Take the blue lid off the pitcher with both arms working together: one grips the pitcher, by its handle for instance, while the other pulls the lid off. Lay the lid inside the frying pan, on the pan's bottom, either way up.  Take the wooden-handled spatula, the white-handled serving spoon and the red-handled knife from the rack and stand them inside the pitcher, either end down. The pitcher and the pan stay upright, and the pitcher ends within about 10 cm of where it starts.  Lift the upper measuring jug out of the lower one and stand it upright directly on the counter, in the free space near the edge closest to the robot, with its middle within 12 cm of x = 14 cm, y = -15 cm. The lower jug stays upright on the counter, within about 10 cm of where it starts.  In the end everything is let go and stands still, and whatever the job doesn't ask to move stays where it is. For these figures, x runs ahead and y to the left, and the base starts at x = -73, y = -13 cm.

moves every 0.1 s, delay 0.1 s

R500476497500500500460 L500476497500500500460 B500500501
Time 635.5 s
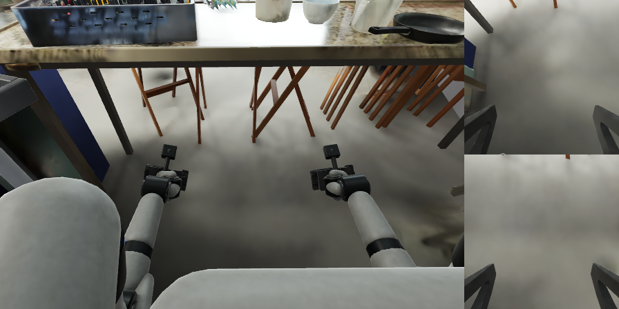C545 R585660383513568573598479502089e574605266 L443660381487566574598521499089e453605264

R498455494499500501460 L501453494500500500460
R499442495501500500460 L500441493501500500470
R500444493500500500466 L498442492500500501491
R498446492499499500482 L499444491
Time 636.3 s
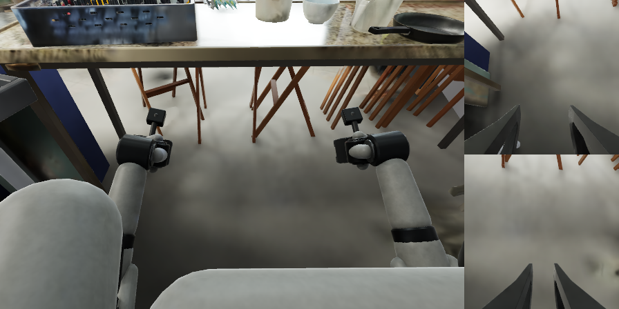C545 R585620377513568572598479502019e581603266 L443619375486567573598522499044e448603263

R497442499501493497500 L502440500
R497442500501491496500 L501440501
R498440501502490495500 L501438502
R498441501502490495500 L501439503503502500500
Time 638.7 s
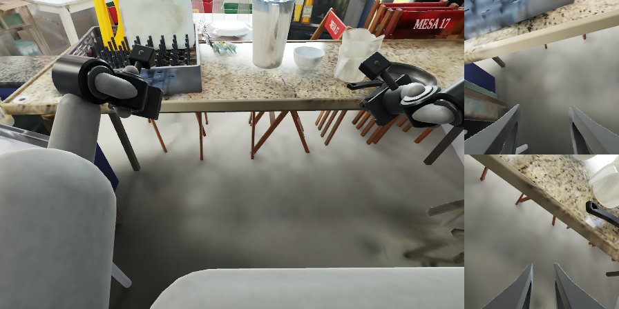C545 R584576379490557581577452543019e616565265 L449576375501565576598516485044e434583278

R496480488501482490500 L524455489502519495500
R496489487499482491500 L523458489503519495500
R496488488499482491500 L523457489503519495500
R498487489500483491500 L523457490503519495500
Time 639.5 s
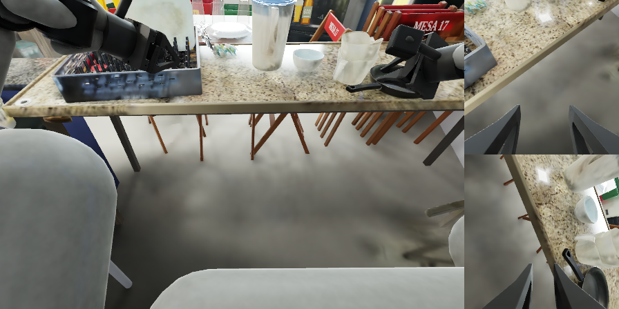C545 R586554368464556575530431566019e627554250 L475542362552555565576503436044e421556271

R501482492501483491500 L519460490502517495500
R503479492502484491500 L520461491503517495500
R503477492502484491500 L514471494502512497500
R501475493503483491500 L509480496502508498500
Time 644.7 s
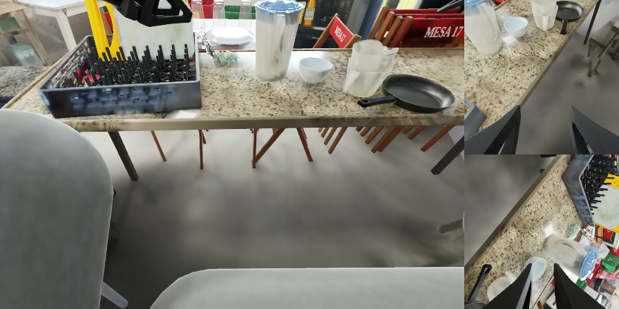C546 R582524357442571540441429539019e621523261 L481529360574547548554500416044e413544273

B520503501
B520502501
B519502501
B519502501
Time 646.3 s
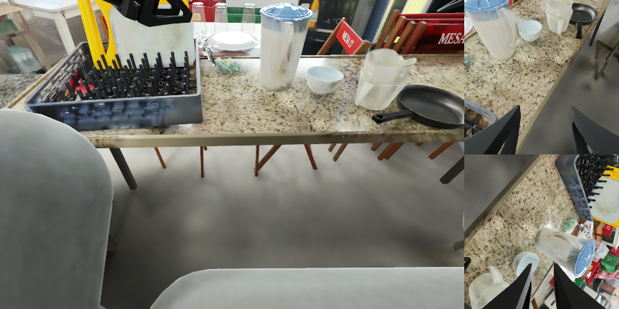C545 R581522358442571540441429539019e621521261 L480526360574547548554500416044e412541272

B519502501
B519502501
B519502501
B519503500
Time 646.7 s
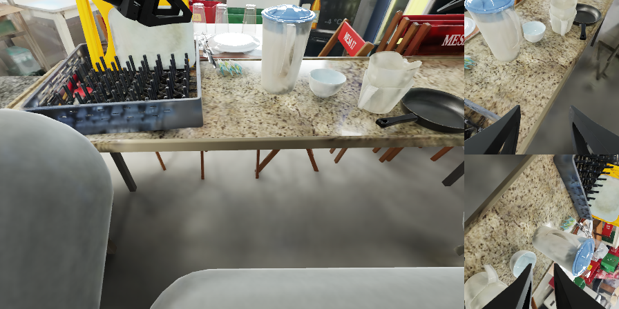C545 R582524358442571540441429539019e622522261 L481528361574547548554500416044e413543273

B520503501
B520503501
B520502501
B519502501
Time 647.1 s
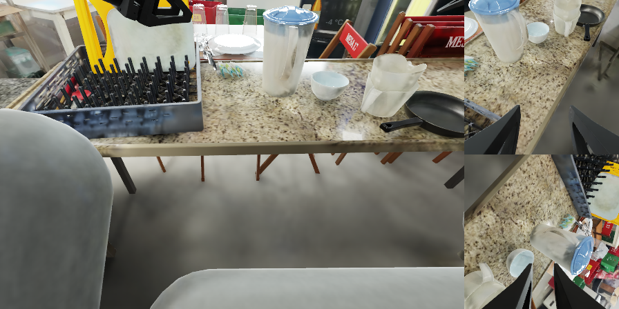C545 R582520355442571540441429539019e622518258 L481524358574547548554500416044e413539270

B519502501
B519503501
B519503500
B519503500
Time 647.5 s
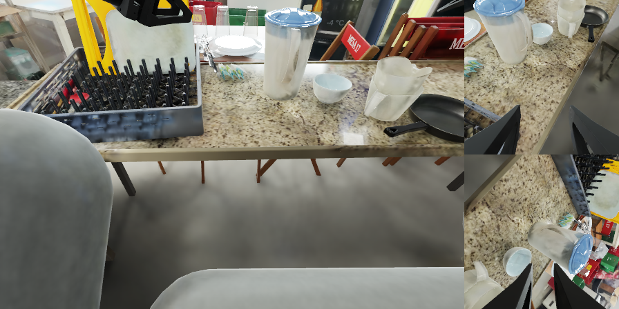C546 R584524355442571540441429540019e623522258 L483528358574547547553500415044e414543271

B519502501
B519502501
B520502501
B520502501
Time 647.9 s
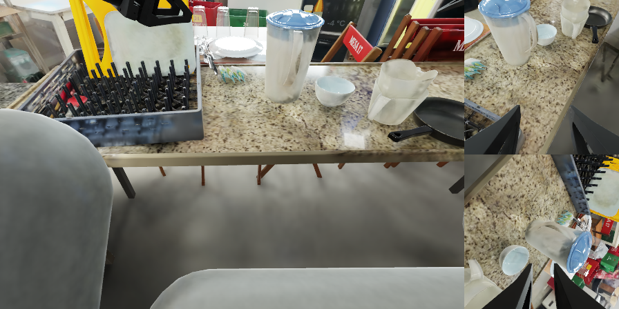C546 R582523358442571540441429539019e621522261 L481527361574547548554500416044e412542273

B520503501
B519503501
B519503501
B519503501
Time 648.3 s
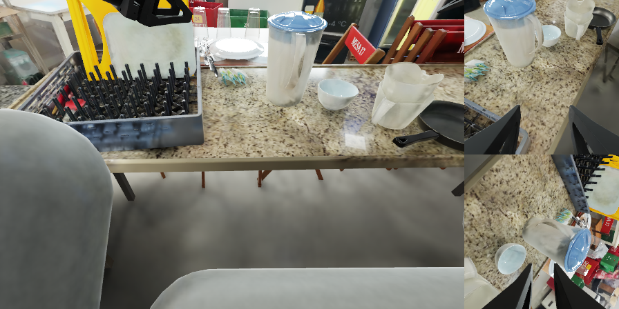C545 R581522356442571540441429540019e621521259 L480527359574547547554500416044e412542271

B519502501
B519502500
B519502500
B519502501
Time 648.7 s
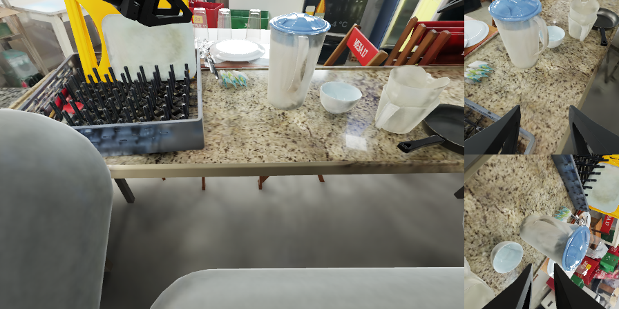C545 R582523357442571540441429539019e622522261 L481527359574547548554500416044e413542272

B520503501
B520503501
B520503501
B520503501
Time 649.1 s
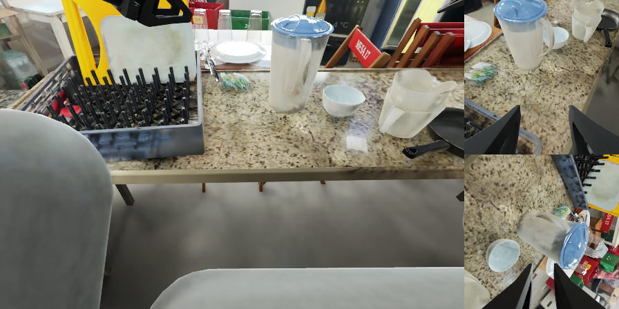C545 R581521358442571540441429539019e621520262 L480526361574547548554500416044e412541274

B519502501
B519502501
B519502501
B519502501
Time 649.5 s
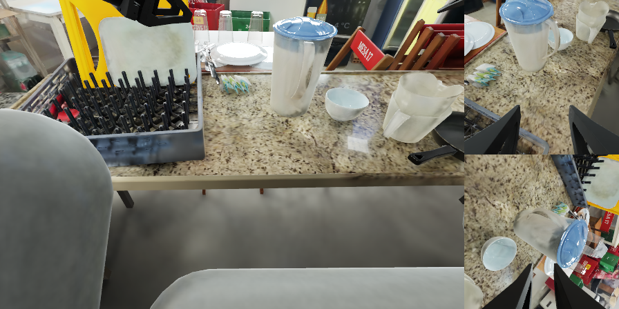C545 R581522359442571540441429539019e621521262 L481526361574547548554500416044e412541274

B519503501
B519503500
B519503500
B519502501
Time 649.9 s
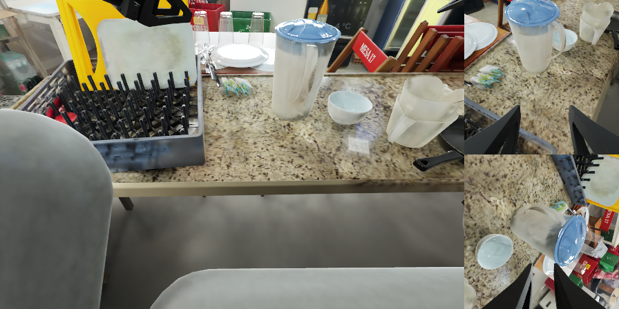C545 R583522357442571540441429540019e622521260 L482526360574547547554500416044e413541273

B520502501
B520502501
B520503501
B519503501
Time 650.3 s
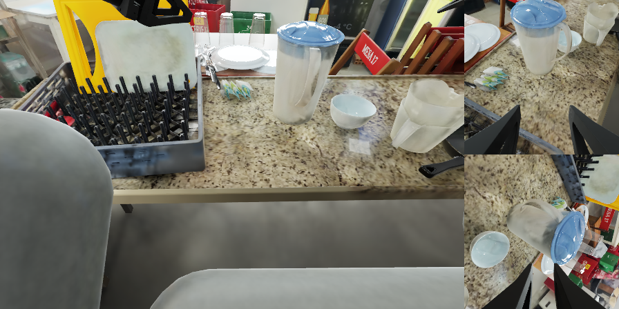C545 R582522359442571540441429539019e622520262 L481526361574547548554500416044e413541273

B519503501
B519502501
B519502501
B519502500
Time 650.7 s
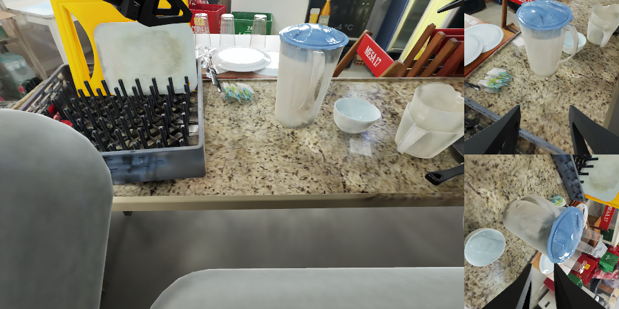C545 R583523357442571540441429540019e622521260 L482527360574547547554500416044e413542273

B519502501
B519503501
B520503501
B520503501
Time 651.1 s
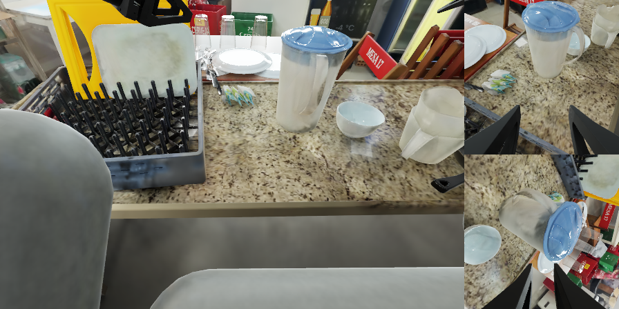C546 R583522357442571540441429539019e622521261 L482526360574547548554500416044e414541272

B520502501
B519502501
B519502501
B519503500
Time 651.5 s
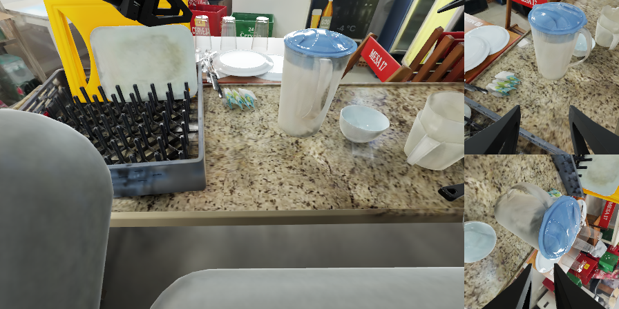C545 R582520358442571540441429540019e621519261 L481524361574547547554500416044e413539273

B519503500
B519503501
B519502501
B519502501
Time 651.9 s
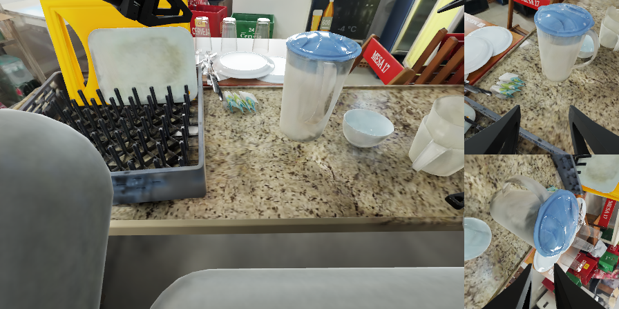C546 R583523358442571540441429539019e622521262 L482527361574547548554500416044e413542274

B520502501
B520502501
B520503501
B514502500
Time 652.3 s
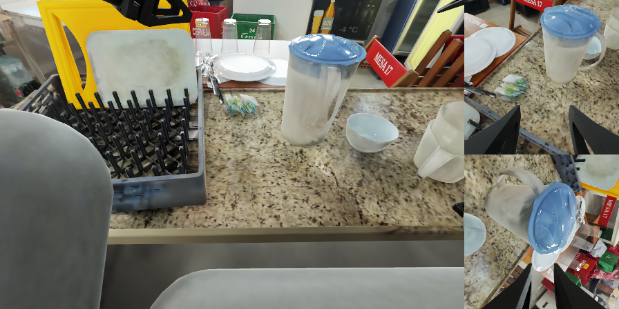C545 R580524360441571539441429539019e621522263 L479528362574547548555500416044e412543273

B509502500
hold
hold
hold
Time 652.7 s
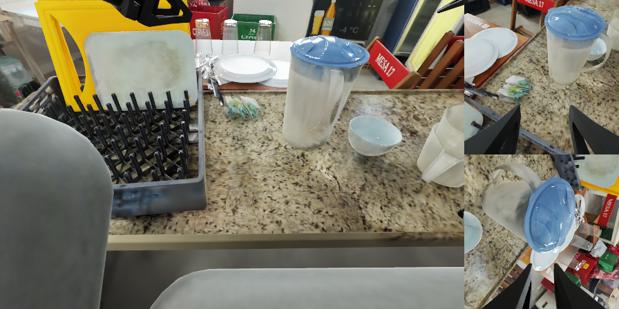C546 R580522357442571540441429539019e620521260 L479526359574547548554500416044e411541272

hold
R499504501501500502500 L511509501500503499500
R498508502503500504500 L523519502500506498500
R499510502504500505500 L528522502501507498500
R498512502503500506500 L529521501501508498500
R499512503503500506500 L529521502501508498500
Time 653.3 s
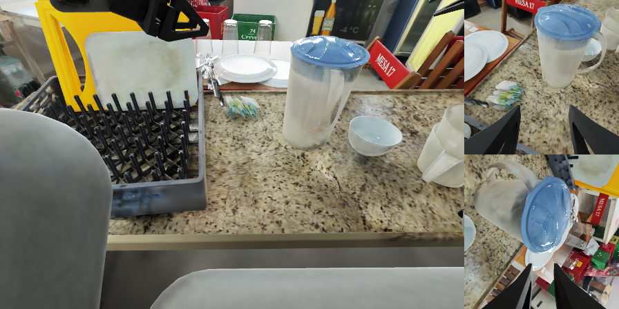C546 R580523357438566543445425536019e621525260 L487533361578545543548500412044e413544274

R498511503503500505500 L529520501501508498500
R498511502504500505500 L528519499501508498500
R497511502504500506500 L529519497501509498500
R498512502503500506500 L528518497500509498500
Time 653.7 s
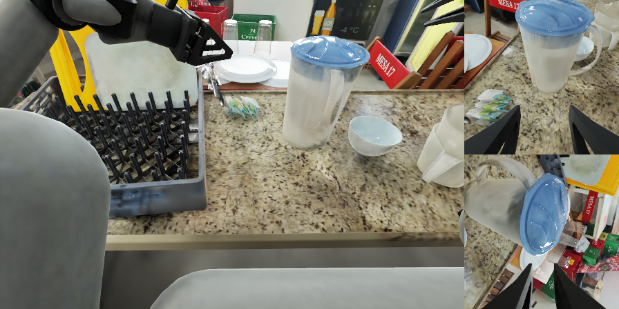C546 R579527359434559546451419532019e622531259 L498543362583544535539499408044e416550277

R498512502503500505500 L528518494500509497500
R498511502504500505500 L528519492501509497500
R498511501504500505500 L526519491501508497500
R498511501504500505500 L526520488500509497500
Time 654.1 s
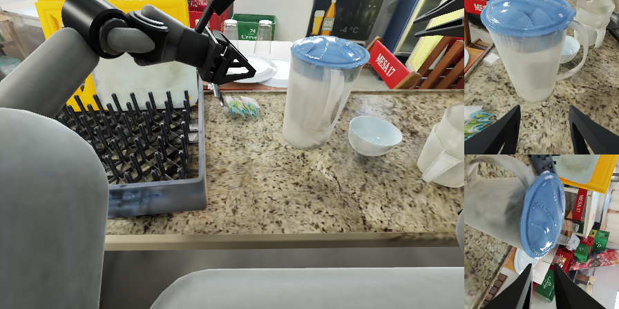C546 R579532360430552549457414529019e623537258 L510551359588541525527500404044e419554280

R497511501504500505500 L527520487500510498500e506508503
R497511502503500505500 L527519486500510498500e506507503
R497512502503500505500 L525519488501508498500
R497512502504500505500 L526517488501509497500
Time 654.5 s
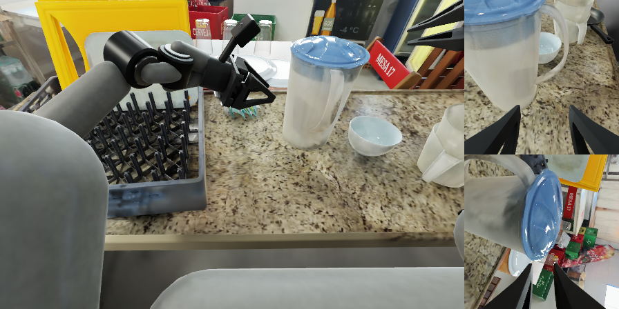C546 R579535361427544553463410524019e623541257 L520561354591539513515499401044e422559281

R497512501503499505500 L525517487500509497500
R496512502503499505500 L526516492500507498500
R496510502503500505500 L527514494500507498500
R495508501502500504500 L524509495500506498500
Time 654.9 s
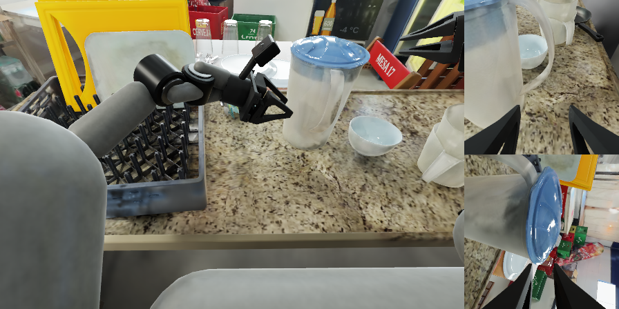C546 R578539362424536554469407520019e623544257 L531568351593536504504499400044e426564284

R496509502502500504500 L519504498501504498500
R495508502502500503500 L517502500501503499500
R496506502502500502500 L515502500500503499500
R496504501502500502500 L512500500
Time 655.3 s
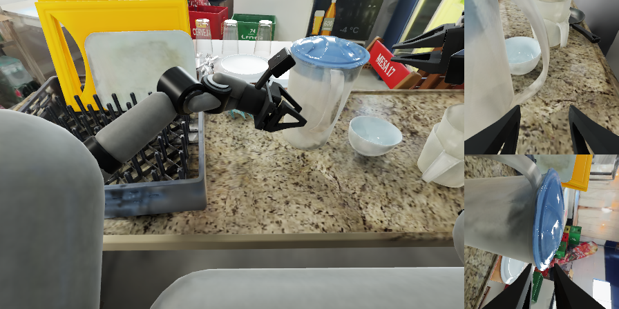C546 R576543363423531555474405517019e623546256 L538572351594534499500499400044e431567287

R497503501e499507500 L508500500
R496503501501500502500 L507499499501502500500
R497504502502500502500 L507499501
R495502503503500503500 L508499500
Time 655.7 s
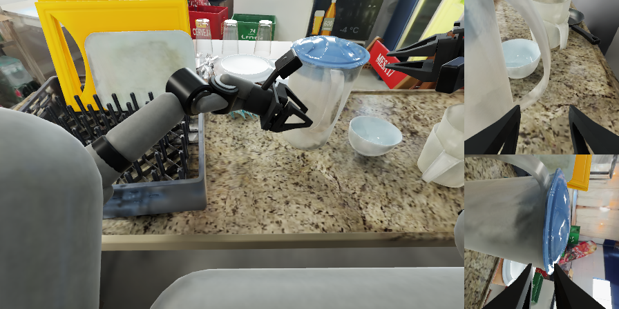C546 R576546364422529555476404517019e623549256 L541572351594534498498499400044e434568288

R495501502502500502500 L507499499500502499500
R496501501502500502500 L503500499
R497501502
R497501501
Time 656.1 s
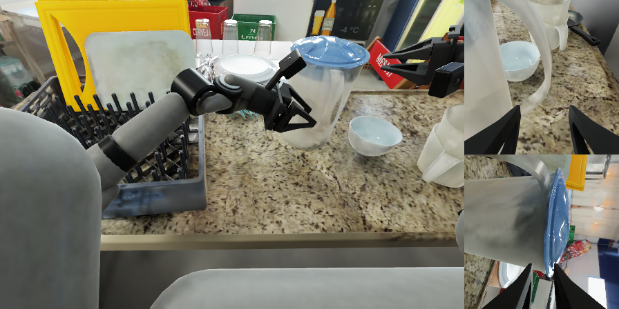C546 R575548364421526556479403515019e623549257 L543573351594534497497499400044e435569289

R498498500
R498497500
R499498500
R499498500
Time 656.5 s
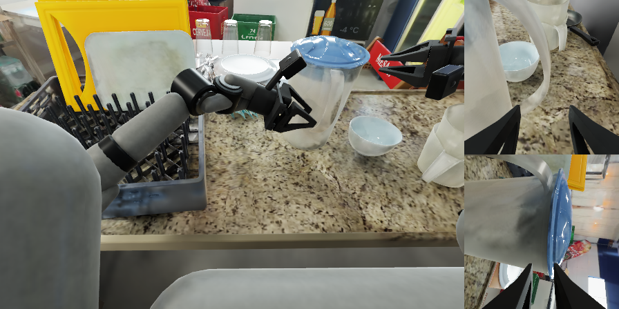C546 R574548364421525556479403515019e623549257 L543573351594534496496499400044e436569289

R499498500
R499498500
R499498500
R500498500
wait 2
R494499505 L510498500
R488499509 L518497499
R489498506 L515496499
R496495502 L511496502
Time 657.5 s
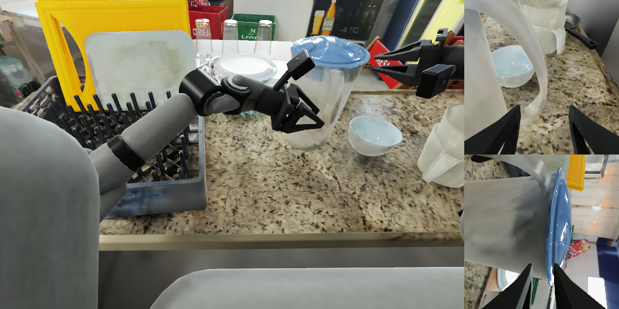C546 R571549366421525556480403515019e623548258 L548572350594532495495500400044e438569291

R500497501 L510500503
L512499501
L510498500
L505499502
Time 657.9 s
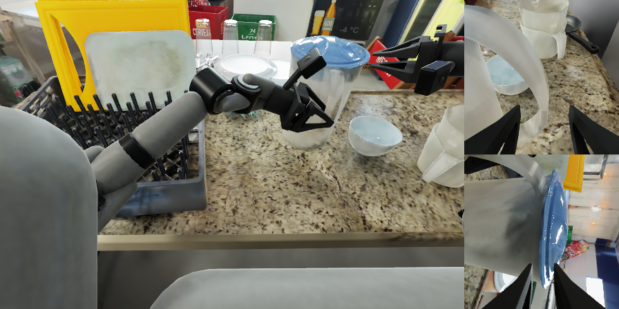C546 R571548367421524556480403514019e623546259 L552571350594532495495500400044e441570293

L504500502
L505500502
L507499501
L506499501
